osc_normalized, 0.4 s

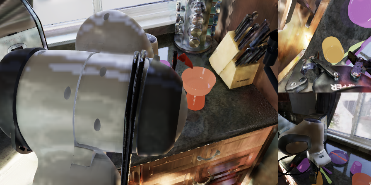R 383 -195 72, -2 -1 -100, 86 50 -2, 88. Camera -201 -12 860, 67 -20 -72, -29 -96 0

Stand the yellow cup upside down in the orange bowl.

[-0.001, -0.002, -0.028, 0.000, 0.000, 0.000, -1.00]
